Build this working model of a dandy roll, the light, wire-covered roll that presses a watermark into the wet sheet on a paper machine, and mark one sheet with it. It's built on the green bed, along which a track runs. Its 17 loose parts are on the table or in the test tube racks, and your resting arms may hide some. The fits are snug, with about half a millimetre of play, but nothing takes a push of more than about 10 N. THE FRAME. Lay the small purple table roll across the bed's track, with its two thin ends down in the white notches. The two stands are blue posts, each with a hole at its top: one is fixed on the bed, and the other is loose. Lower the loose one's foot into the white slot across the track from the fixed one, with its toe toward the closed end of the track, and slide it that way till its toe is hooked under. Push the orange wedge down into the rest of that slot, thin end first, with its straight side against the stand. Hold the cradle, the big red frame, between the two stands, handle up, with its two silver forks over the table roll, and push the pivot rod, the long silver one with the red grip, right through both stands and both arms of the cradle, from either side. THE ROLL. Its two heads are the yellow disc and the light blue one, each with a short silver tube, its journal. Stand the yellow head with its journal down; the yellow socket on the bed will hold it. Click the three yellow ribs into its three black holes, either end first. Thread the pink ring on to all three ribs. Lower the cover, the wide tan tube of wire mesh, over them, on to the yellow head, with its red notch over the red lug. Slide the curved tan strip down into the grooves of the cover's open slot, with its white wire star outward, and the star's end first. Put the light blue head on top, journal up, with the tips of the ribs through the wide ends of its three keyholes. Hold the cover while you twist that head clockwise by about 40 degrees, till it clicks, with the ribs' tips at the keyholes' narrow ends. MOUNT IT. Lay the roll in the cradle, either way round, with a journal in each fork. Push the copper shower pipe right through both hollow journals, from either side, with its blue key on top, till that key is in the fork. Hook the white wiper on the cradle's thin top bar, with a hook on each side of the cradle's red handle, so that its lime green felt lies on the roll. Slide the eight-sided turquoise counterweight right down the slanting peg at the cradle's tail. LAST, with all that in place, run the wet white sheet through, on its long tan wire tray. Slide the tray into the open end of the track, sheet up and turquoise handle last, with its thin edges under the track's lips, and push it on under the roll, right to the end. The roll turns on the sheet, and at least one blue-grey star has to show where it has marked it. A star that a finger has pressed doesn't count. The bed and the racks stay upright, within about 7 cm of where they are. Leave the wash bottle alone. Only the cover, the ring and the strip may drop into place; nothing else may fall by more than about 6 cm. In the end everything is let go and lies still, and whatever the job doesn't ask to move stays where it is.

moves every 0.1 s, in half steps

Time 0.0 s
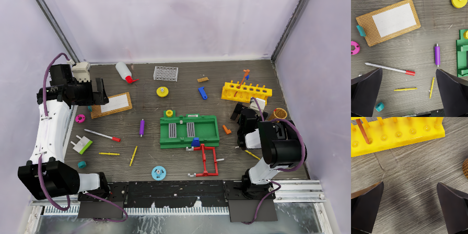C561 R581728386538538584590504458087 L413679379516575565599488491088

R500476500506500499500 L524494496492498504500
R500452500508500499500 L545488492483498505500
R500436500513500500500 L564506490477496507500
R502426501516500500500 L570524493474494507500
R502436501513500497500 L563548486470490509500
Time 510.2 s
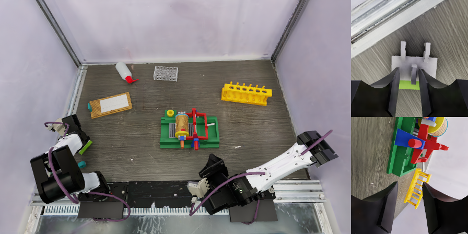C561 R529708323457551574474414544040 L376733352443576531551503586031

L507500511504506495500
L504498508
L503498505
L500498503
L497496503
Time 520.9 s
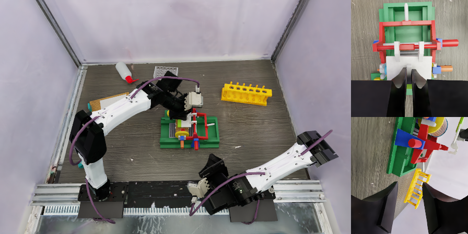C561 R529708323457551574474414544040 L506698366568574500496503400008

L503502513
L502502510
L502502510
L502502510
L504502508
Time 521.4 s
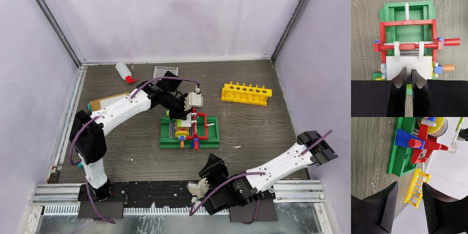C561 R529708323457551574474414544040 L506698366568574500495505400008

L504502508
L504502508
L504500508
L503500505
L503496505
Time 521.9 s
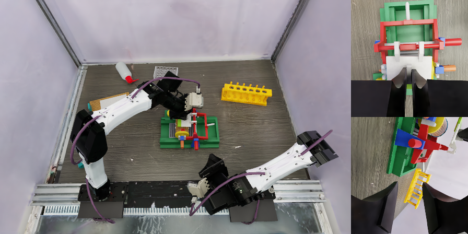C561 R529708323457551574474414544040 L506699367567574500494505400008

L502494504
L500494503
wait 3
L500508500497500500493
L500514500496500502493
L500520500495500503493
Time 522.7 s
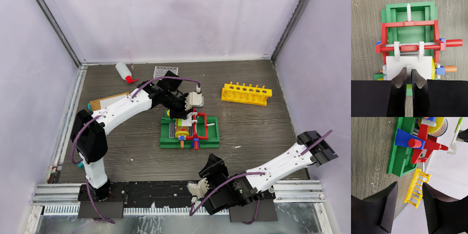C561 R529708323457551574474414544040 L507699367567574500494505400008

L501524498495500503493
L501516498
L501514498496500502493
L500516497495500503493
L500516497
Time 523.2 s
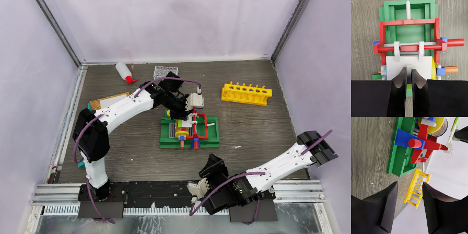C561 R529708323457551574474414544040 L507701367566575499494504400008

L500516497
L500512497
L500504497
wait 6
L500508497
L500514497499498502493
L500518497497496500493
L500524497496494502493
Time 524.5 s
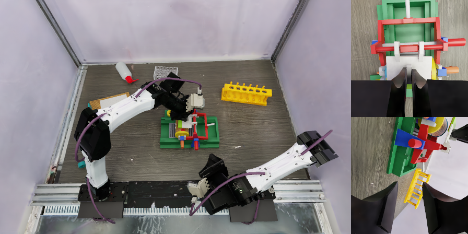C561 R529708323457551574474414544040 L507703367566575498495502400008

L498530499496494502493
L498532499497494503493
L498530499497494503493
L496524499497496503493
L498520499
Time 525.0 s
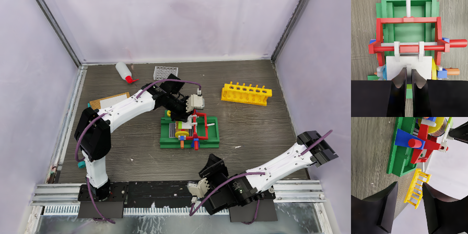C561 R529708323457551574474414544040 L507705367566576498496501400008

L497520500
L497520500
L498520499
L498520499
L498518499
L500510500
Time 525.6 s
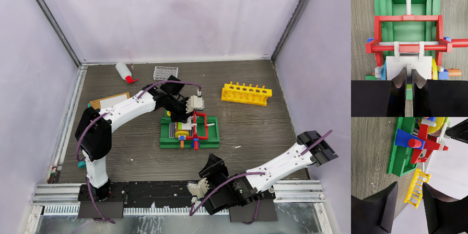C561 R529708323457551574474414544040 L507707367565576498497500400008

hold
hold
L498502499502498501522
L498502499502498501522
L498502499502500501520
L498500493
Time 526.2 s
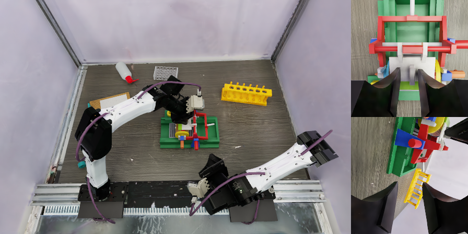C561 R529708323457551574474414544040 L507707368565576500498502400028

L498500490
L498500490
L496500492
L496500492
L496500492
L496500492
L496500492
L496500492
L496500492
L498500493
L498498496
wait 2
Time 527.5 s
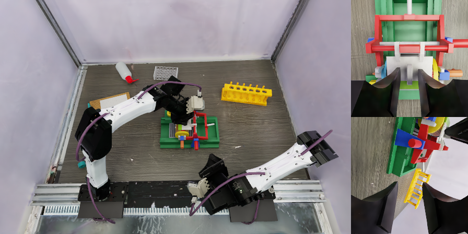C561 R529708323457551574474414544040 L507707367564577499498501400028

hold
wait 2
L487478503501494496500
L476460501502490494500
L453442498499482494500
L438422501502474491500
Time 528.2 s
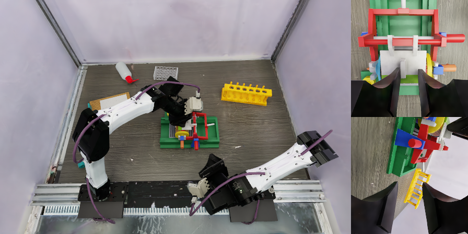C561 R529708323457551574474414544040 L503705364563578498499498400028

L422424501501464493500
L412440498498456496500
L424466498496460499500
L424484498494456501525
L420492500493452502525
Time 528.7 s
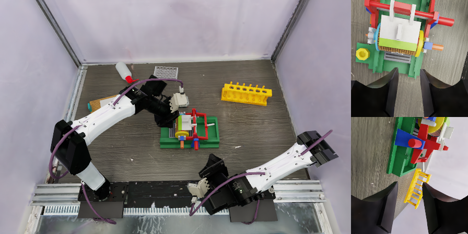C561 R529708323457551574474414544040 L489698360562578506518494402043

L432492504496456502519
L429484505499454502500
L428484503500452500500
L437492505500458500500
L428494503499454502500
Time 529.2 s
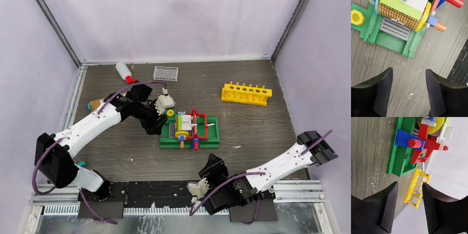C561 R529708323457551574474414544040 L475698356557581514539489409054

L427494505497450503500
L439498505499458502500
L429498502497454503500
L426500499497452503500
L438502504497458503500
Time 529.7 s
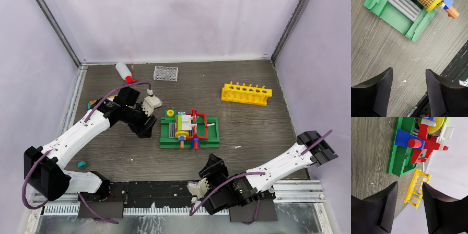C561 R529708323457551574474414544040 L463699352549584521559486420054

L430502500497454503500
L426504499496452505500
L436506502499458504500
L427506498498456506500
L426506496498454506500
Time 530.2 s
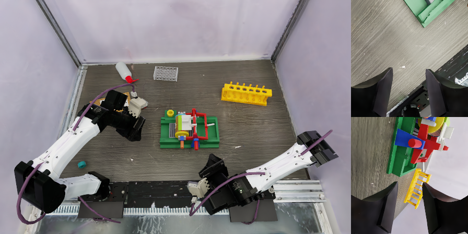C561 R529708323457551574474414544040 L451700348541587526575484436054

L437508498499460504500
L428510496498456506500
L425510494497454507500
L437510498498460506500
L427512495497456507500
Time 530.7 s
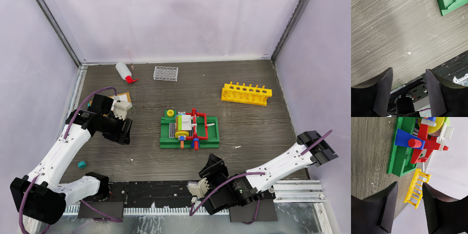C561 R529708323457551574474414544040 L439701344531590529588484455054

L424514492497456507500
L437514495497462507500
L428514493495458509500
L424516490495456509500
L435516494497464507500
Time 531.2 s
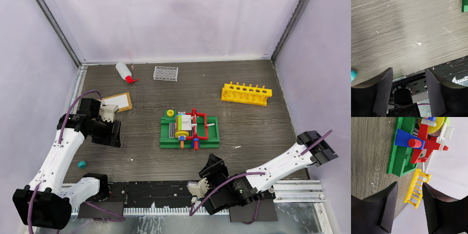C561 R529708323457551574474414544040 L427704340522593529596484478054

L425518491497460510500
L422518488496460512500
L434516493497466510500
L424518490496462512500
L420520487496464512500
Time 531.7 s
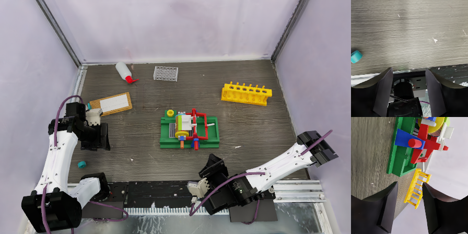C561 R529708323457551574474414544040 L416706336513595527599486501054

L431520490498470512500
L423522487494466513500
L419524486493468515500
L429520489494472513500
L419528486491468514500
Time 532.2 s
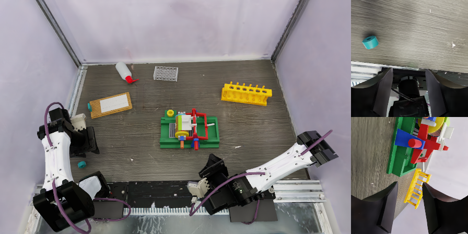C561 R529708323457551574474414544040 L404709332504597523597490524054

L423530487491470514500
L425530491494472513500
L427530495496472515500
L433528503500478516500
L438526504500480516500
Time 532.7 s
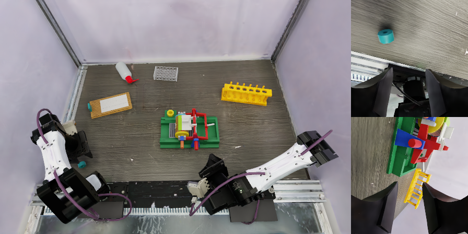C561 R529708323457551574474414544040 L396714328500599517591494540054

L442524505500484516500
L448520507501488514500
L454520509501490514500
L458520507501490514500
L460522508500490513500
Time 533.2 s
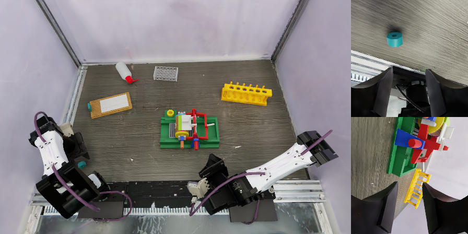C561 R529708323457551574474414544040 L392716327497599515589496545054

L459522506501490511500
L458522507501488511500
L464518507503490513500
L467514509503494513500
L470510509503494513500
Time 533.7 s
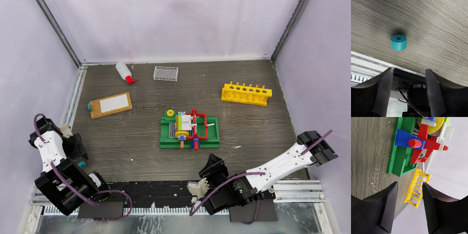C561 R529708323457551574474414544040 L390719327496599514588497547054

L472508509504494511500
L474508507504496511500
L474508507502496510500
L477506507502496510500
L481502508502498507500
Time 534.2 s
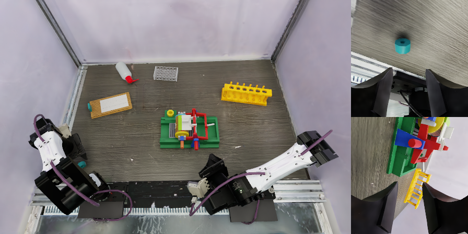C561 R529708323457551574474414544040 L388719328493599515587499549054

L488502506
L494500501
hold
hold
hold
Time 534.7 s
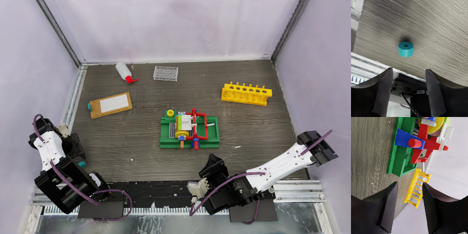C561 R529708323457551574474414544040 L386720328491598515587500549054

L504500498
L504500498
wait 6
L497516497
L490532500
L484548500
L475550508502502504500
L476536514505502507500
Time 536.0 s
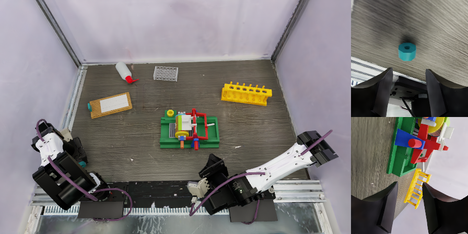C561 R529708323457551574474414544040 L387726326494599512587499549054

L476528520507504508500
L478524521508502506500
L481518518506500505500
L483520515505500504500
L485516516506500505500
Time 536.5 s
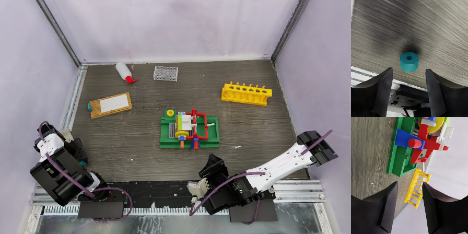C561 R529708323457551574474414544040 L385731327493599513588500548054

L486518514505500504500
L490520512
L489520514
L489520514505500504500
L489516514505500504500
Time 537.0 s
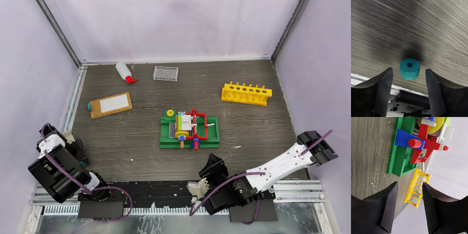C561 R529708323457551574474414544040 L385734327493599513588500548054

L489508514505500504500
L490504512505500504500
L490502512
L491502511
L492502509
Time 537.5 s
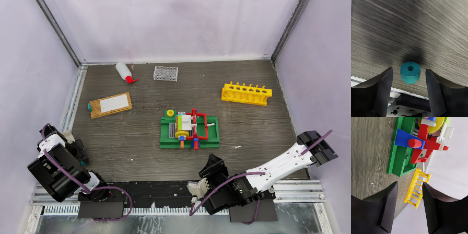C561 R529708323457551574474414544040 L384735328492599514588500548054

L494502508
L495500506
L497500503
hold
L500500500500500500462
